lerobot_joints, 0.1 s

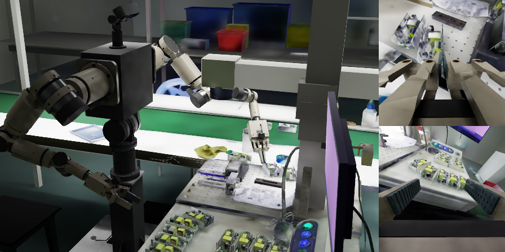R joints 47 -94 80 117 -56 -11 -151, 286 -453 77, 93 -1 -38, 10 -95 29, 76. L joints -130 -91 131 -63 -46 55 31, 604 144 36, 33 -62 -71, -88 -47 0, 3. Camera 898 -1615 833, -32 88 -34, 94 34 0
{"right_j1.pos": 46.7, "right_j2.pos": -94.3, "right_j3.pos": 79.8, "right_j4.pos": 117.4, "right_j5.pos": -55.8, "right_j6.pos": -10.6, "right_j7.pos": -150.6, "right_grip.pos": 100, "left_j1.pos": -130.4, "left_j2.pos": -91.4, "left_j3.pos": 131.0, "left_j4.pos": -62.6, "left_j5.pos": -46.1, "left_j6.pos": 55.4, "left_j7.pos": 31.4, "left_grip.pos": 4}

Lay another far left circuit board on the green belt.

{"right_j1.pos": 46.7, "right_j2.pos": -94.3, "right_j3.pos": 79.8, "right_j4.pos": 117.4, "right_j5.pos": -55.8, "right_j6.pos": -10.6, "right_j7.pos": -150.6, "right_grip.pos": 100, "left_j1.pos": -130.7, "left_j2.pos": -91.1, "left_j3.pos": 131.0, "left_j4.pos": -63.6, "left_j5.pos": -46.1, "left_j6.pos": 56.2, "left_j7.pos": 30.7, "left_grip.pos": 0}
